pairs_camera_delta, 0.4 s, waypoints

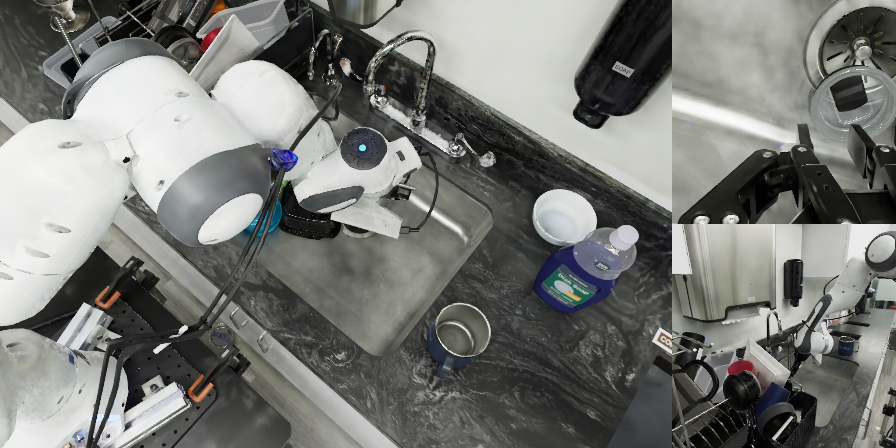R 101 -67 1101, 17 15 97, -94 -28 21, 33. Camera 899, 0 -45 -89

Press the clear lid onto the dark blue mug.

position x=+12 y=+10 z=+68 rotation rx=+0.0 ry=-0.2 rz=-0.4 grip=-1
